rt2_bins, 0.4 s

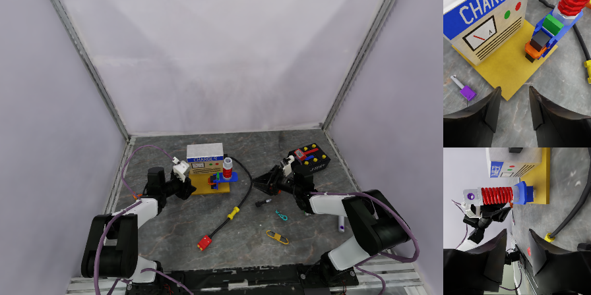R 333 -92 133, 58 76 -27, -5 -30 -95, 34. L 360 192 94, 62 -65 -44, -70 -71 7, 46. Camera -123 67 893, 65 -2 -76, -5 -100 -2

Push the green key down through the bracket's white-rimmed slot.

0 104 74 135 71 137 98 152 132 149 101 131 129 197 135
